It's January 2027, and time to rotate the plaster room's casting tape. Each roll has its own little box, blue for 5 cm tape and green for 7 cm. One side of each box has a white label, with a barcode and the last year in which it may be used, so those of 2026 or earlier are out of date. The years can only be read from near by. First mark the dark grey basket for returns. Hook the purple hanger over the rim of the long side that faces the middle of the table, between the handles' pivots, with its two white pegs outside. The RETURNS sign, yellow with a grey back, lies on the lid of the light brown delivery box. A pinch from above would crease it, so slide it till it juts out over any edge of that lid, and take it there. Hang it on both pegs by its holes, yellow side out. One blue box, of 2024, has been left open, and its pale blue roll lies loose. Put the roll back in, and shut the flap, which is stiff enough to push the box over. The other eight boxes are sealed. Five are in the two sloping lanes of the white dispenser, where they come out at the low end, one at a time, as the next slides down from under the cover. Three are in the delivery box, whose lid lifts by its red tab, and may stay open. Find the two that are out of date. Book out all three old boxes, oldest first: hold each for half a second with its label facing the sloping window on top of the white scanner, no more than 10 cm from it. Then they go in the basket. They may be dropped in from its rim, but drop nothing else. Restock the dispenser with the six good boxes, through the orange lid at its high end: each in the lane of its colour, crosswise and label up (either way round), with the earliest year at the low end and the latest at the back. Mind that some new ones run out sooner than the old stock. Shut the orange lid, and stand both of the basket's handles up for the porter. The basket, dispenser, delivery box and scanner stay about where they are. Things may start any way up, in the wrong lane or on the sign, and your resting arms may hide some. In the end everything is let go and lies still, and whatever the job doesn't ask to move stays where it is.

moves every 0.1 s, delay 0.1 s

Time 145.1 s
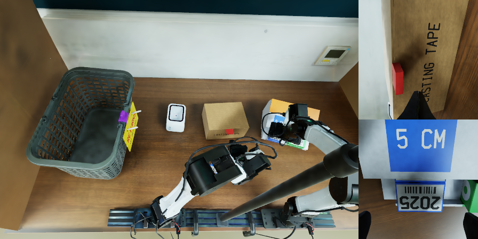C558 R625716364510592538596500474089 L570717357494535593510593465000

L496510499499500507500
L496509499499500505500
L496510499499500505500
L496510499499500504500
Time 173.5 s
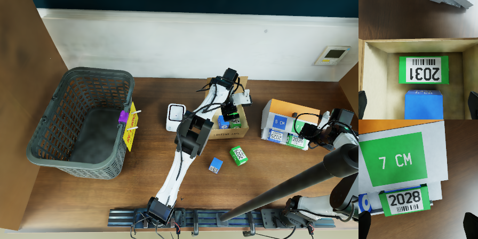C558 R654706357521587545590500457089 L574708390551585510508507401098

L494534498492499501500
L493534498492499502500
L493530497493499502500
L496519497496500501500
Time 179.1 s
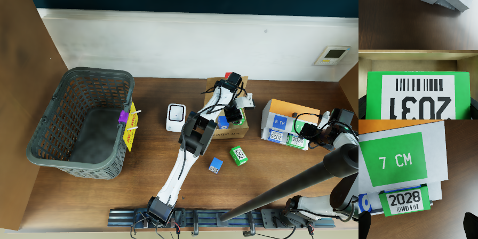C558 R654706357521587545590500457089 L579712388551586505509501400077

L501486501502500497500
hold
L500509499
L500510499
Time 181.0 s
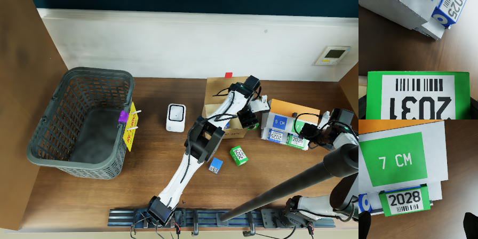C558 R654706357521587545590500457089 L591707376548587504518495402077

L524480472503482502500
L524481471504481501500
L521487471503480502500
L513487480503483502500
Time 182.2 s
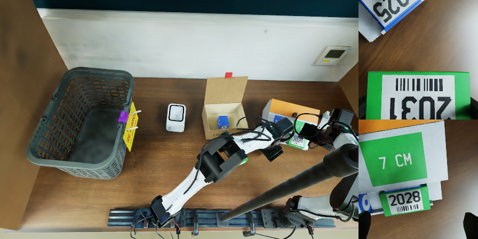C558 R654706357521587545590500457089 L609721348538591518555494416077

L506496492508485498500
L507499495509485498500
L503505497508486499500
L503505497507488500500
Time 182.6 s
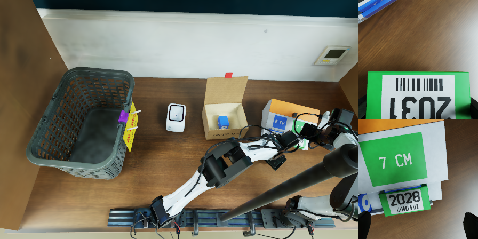C558 R654706357521587545590500457089 L612726342536590525565495424077

L501508501507491500500
L498513505506493501500
L495515505505495503500
L495515505505496504500
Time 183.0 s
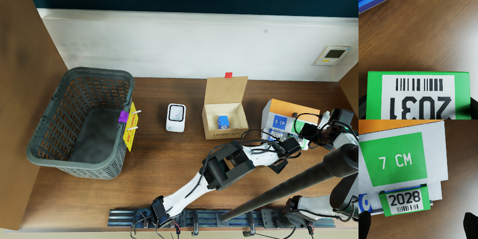C558 R654706357521587545590500457089 L614729339537588530570494429077

L496514505505497504500
L497513505505498503500
L497510504505498503500
L495509503505498504500
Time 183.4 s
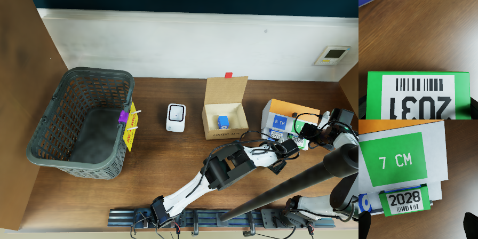C558 R654706357521587545590500457089 L615732340537588531571495430077

L494509503504498504500
L494509502504498504500
L494509502504498505520
L494509502503498505520
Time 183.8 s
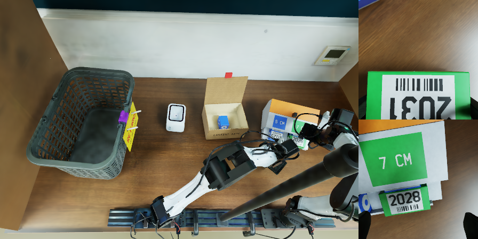C558 R654706357521587545590500457089 L615732340537587532571495430081

L495507502503499504511
L496505502502499503500
L497502501
hold
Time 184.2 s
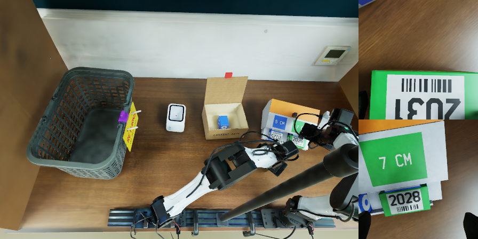C558 R654706357521587545590500457089 L614733341534587535572499431096

L497496496
L495490494
L495483493
L497473495
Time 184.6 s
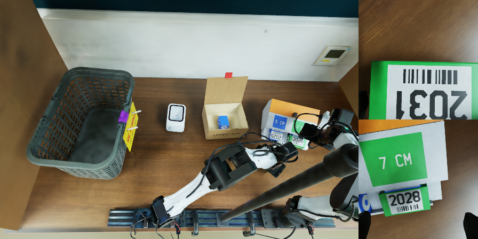C558 R654706357521587545590500457089 L612735340532588534572501431096

L498461495501500497500
L500451496502500495500
L503442498502500493500
L505439500503500492500
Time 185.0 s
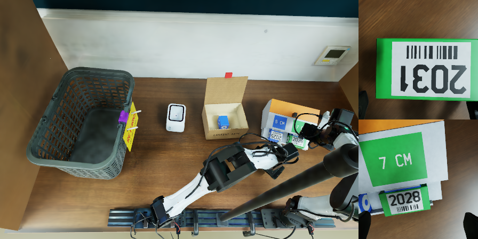C558 R654706357521587545590500457089 L608732337527591533572503430096

L507449502503500492500
L511458504503500491500
L512464505503500492500
L512465505503500492500
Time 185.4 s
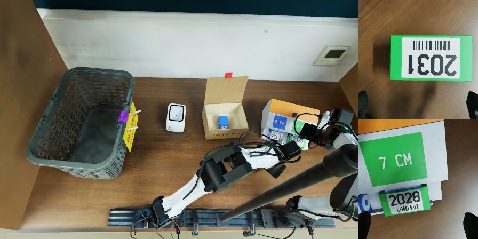C558 R654706357521587545590500457089 L607727336527591532572504430096

L513464505503500491500
L513465505503500491500
L511468504503500492500
L508478503502500494500
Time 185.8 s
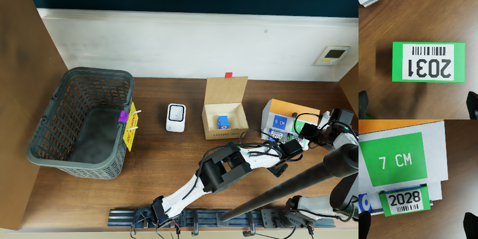C558 R654706357521587545590500457089 L609722337530589534572502430096

L504491501
hold
L500504499
L500504500
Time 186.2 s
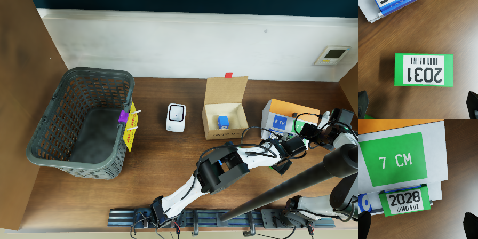C558 R654706357521587545590500457089 L610717337534587535572500431096

L500504499
L500504499
L499504499
L499504499
L499504499
L499504499
L499504499
L492501508499502503500
L486497517499504504500
L479491525499508505500
L475484535499511504500
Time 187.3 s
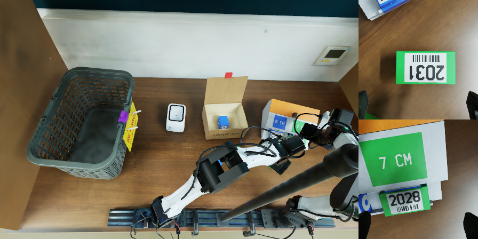C558 R654706357521587545590500457089 L608718338532589533571501429096

L477480534500512503500
L479475531500513501492
L479472529500515500492
L478468531501515499500
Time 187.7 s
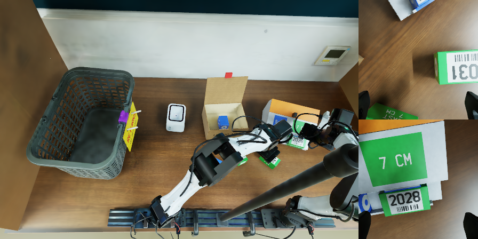C558 R654706357521587545590500457089 L599717349529592528565502424090

L483470527502513498500
L482470526502512497500
L479472525501513496500
L474471529500513496500
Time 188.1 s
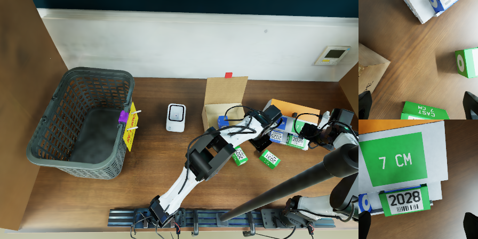C558 R654706357521587545590500457089 L593712358531592523558501418088

L479473525501511496500
L480474525502512495492
L477477523502513495492
L472478526502514494500
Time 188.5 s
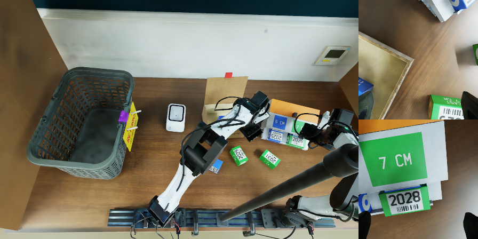C558 R654706357521587545590500457089 L585708366535592519552498414083

L476480523502511495500
L476484522502513495500
L475489522503515495500
L471495524502516494500
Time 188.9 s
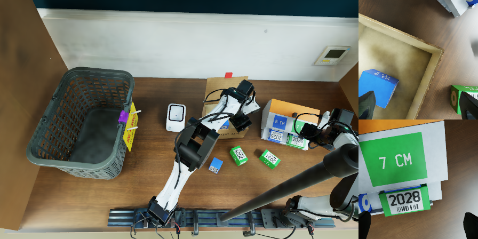C558 R654706357521587545590500457089 L577705374539591517546497411081

L467506525502517496500
L469516523502519496500
L477523515501518498500
L482527509500517498500
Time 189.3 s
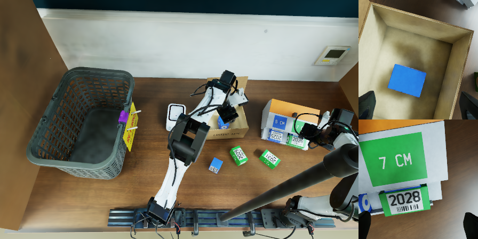C558 R654706357521587545590500457089 L565704384545588514533498406081

L486524507500516498500
L487522506500514498500
L488521505500511499500
L491518504500510499500
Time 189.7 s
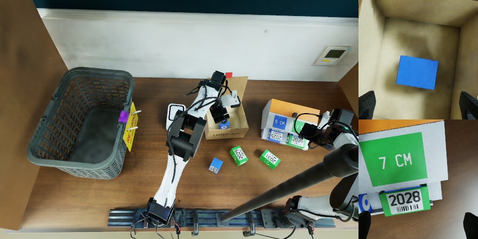C558 R654706357521587545590500457089 L561710386548587509521499402081

L494517502499508499500
L494518501499507499500
L494518502499506499500
L493517502499506499500
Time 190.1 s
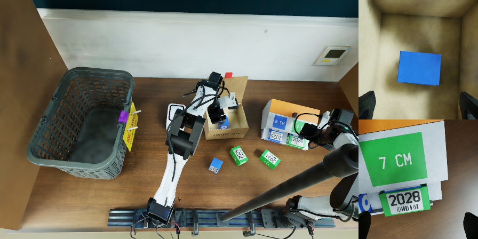C558 R654706357521587545590500457089 L559712387548587508515501401081

L493520501498506500500
L493520500497505500500
L495516500497504499500
L496512500498503499500
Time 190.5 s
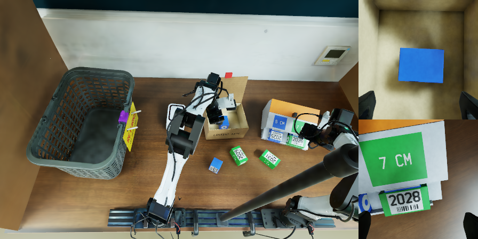C558 R654706357521587545590500457089 L558715388548588506511501401081

L497509500498502499500
L497509500498501499500
L496509500
L497509499
